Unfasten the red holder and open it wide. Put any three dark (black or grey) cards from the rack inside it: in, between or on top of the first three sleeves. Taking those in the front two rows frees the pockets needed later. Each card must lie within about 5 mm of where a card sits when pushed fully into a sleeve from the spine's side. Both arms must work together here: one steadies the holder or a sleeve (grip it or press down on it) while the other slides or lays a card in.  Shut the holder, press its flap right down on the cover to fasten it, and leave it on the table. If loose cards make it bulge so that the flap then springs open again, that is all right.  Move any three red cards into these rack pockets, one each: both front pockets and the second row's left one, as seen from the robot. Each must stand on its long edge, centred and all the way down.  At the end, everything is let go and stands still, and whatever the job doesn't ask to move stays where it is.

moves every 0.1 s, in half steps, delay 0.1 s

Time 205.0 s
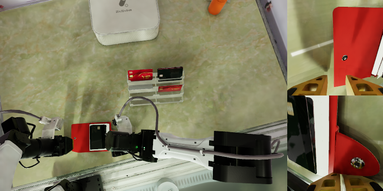C581 R475704232445583490581556515000 L437703235544590504589456508021

R496508499 L508504500
R498508500 L509504498
R502508498 L509504498
R504508499 L506502499
R504508499
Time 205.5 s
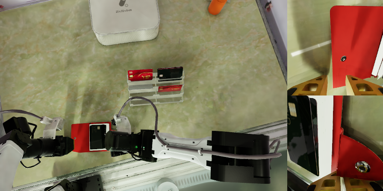C581 R474705233443582490580558515000 L438703235544590503589456507021

R504508499
R504508499
R504508499
R506508499
R506506499
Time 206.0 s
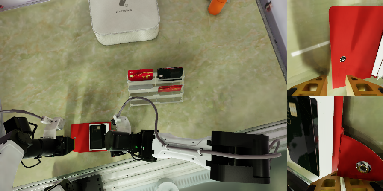C581 R474705233443581490580558515000 L438703235544590503589456507021

R507508497
R507506497
R506506499
R506506499 L504500501500498500500
R506506499 L506500501
R507506497 L508500502
R506506499 L508500500
R506506499 L508500500
R506506499 L511500498
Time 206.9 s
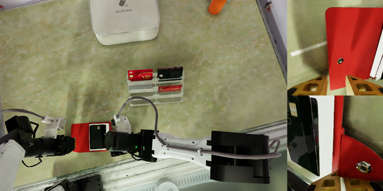C581 R474705233443581490580558515000 L439703235544590503589456508021

R506506499 L511500498
R506506499 L509500498
R506506499 L509500498500500498500
R507506497 L509500498
R506506499 L509498498502500492500
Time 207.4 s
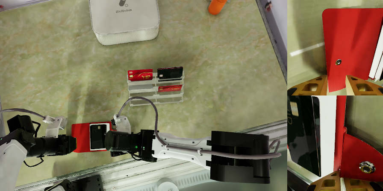C581 R474705233443581490580558515000 L440703235544590503589456508021

R506506499 L509496496501500488500
R506506499 L511492496502500482500
R506506499 L513490497501500476500
R506506499 L513486497501500469500
R506506499 L515484497502502466500
R506506499 L515482497502502464500
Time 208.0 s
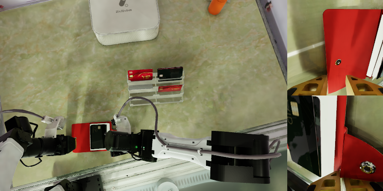C581 R474705233443581490580558515000 L440703236551586504586449509021

R506506499 L515480495504504464500
R506506499 L517478496504504464500
R506506499 L518474494504504464500
R506506499 L518472494502502464500
R506506499 L518470492501502461500
